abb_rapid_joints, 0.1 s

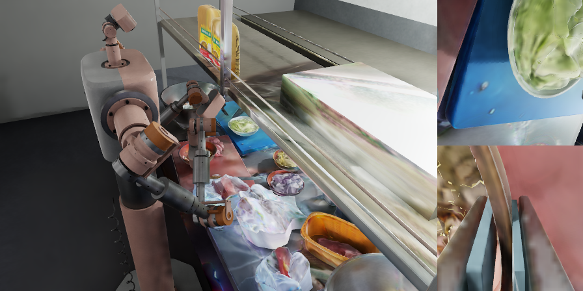R joints 129 -94 -139 -106 35 105 91, 269 27 100, 17 39 -90, -34 -84 -43, 6. L joints 61 105 114 103 -152 106 -124, 472 234 166, 57 21 -80, 74 29 60, 60. Camera -67 -1056 962, 31 77 -56, 93 -37 0
T_ROB_R: MoveAbsJ [129.1,-93.6,-139.5,-106.0,35.4,104.8,90.6], vmax, fine, tool0;
T_ROB_R: g_MoveTo 5.8;
T_ROB_L: MoveAbsJ [61.2,105.2,114.5,102.7,-151.5,106.2,-124.1], vmax, fine, tool0;
T_ROB_L: g_MoveTo 59.5;

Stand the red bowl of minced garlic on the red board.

T_ROB_R: MoveAbsJ [129.8,-96.5,-142.4,-102.2,36.1,102.4,87.7], vmax, fine, tool0;
T_ROB_R: g_MoveTo 0.0;
T_ROB_L: MoveAbsJ [60.0,102.8,114.6,96.4,-155.2,101.1,-127.2], vmax, fine, tool0;
T_ROB_L: g_MoveTo 58.2;
